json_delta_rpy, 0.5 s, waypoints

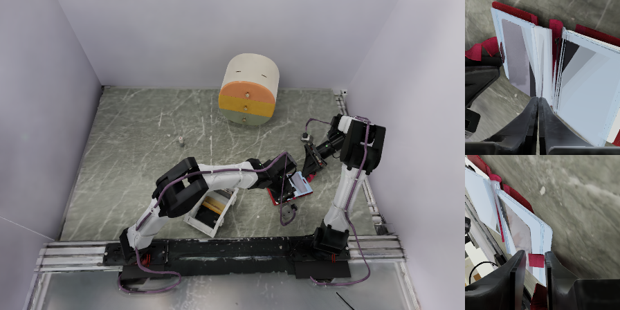R 288 -302 19, -27 75 -60, 19 -57 -80, 19. L 225 -217 53, 1 -63 -77, -27 74 -61, 0. Camera -175 35 938, 51 -5 -86, -3 -100 4

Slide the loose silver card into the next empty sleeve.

{"right": {"position": {"x": 0.3, "y": -0.6, "z": 0.2}, "rotation": {"roll": -0.2, "pitch": -0.1, "yaw": 0.2}, "grip": 0.21}, "left": {"position": {"x": -0.1, "y": 0.2, "z": -0.2}, "rotation": {"roll": 0.1, "pitch": 0.0, "yaw": 0.0}}}
